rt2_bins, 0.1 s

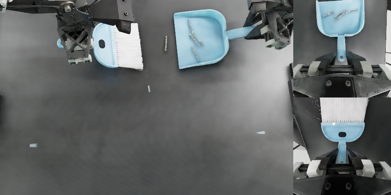R -142 -145 77, -5 -3 -100, 99 9 -6, 24. L -168 259 42, 2 -43 -90, -100 2 -3, 24. Camera 170 -9 743, -25 1 -97, 5 100 0

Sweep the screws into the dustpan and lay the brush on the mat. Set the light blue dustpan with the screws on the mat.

0 127 137 123 125 127 128 255 128 128 128 134 128 128 255
